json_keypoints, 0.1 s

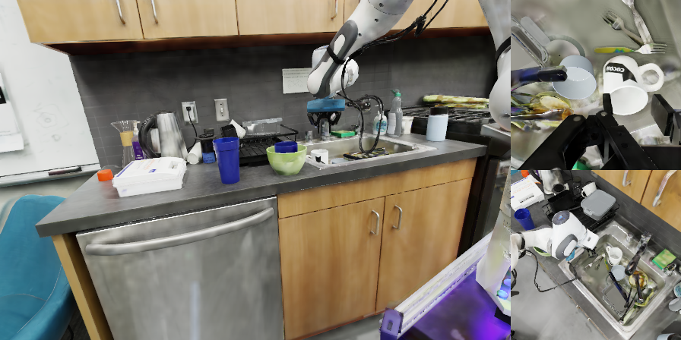R 707 -251 238, 24 -27 -93, 75 67 0, 44. Camera -64 558 434, 82 -47 -31, -52 -85 -8
{"arm": {"points": [677.9, -218.7, 350.2, 683.4, -272.6, 238.5, 730.9, -230.1, 238.5]}}

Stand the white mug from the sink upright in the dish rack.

{"arm": {"points": [730.5, -273.6, 283.3, 734.3, -335.3, 175.7, 787.0, -299.1, 175.8]}}
